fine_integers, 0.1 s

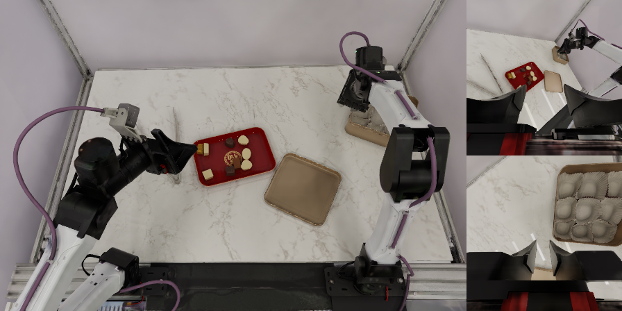R 489 -313 120, 57 -11 -81, -37 -92 -13, 29. L 238 151 299, 79 -59 -19, -43 -74 52, 87. Camera -169 7 955, 50 3 -86, 0 -100 -3
48930,-31291,11997,-29161,6191,-9586,2857,23796,15119,29918,19846,-904,13575,8700

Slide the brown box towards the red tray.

50355,-33385,11559,-29934,6557,-9369,2841,23797,15118,29925,19843,-905,13578,8700
